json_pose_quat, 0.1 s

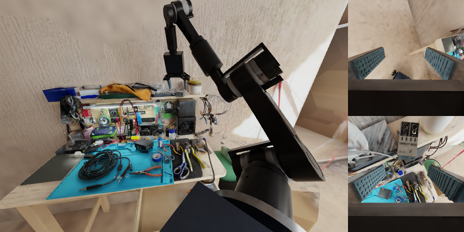R 540 -585 386, 22 -43 -88, -89 -45 0, 84. L 351 499 302, 55 1 -83, 50 -81 32, 83. Base. Head -49 22. Camera 81 -35 486, 62 -69 -37, -75 -67 -1
{"right": {"position": [0.540, -0.585, 0.386], "rotation": [0.131, 0.826, -0.507, 0.211], "gripper": 0.084}, "left": {"position": [0.351, 0.499, 0.302], "rotation": [0.086, 0.909, 0.299, 0.276], "gripper": 0.083}, "base": [0.000, 0.000, 0.000], "head": [-0.847, 0.383]}

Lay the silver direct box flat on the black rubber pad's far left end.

{"right": {"position": [0.545, -0.588, 0.386], "rotation": [0.130, 0.815, -0.527, 0.204]}, "left": {"position": [0.350, 0.499, 0.302], "rotation": [0.087, 0.910, 0.299, 0.275]}, "base": [0.000, 0.000, 0.001], "head": [-0.845, 0.383]}
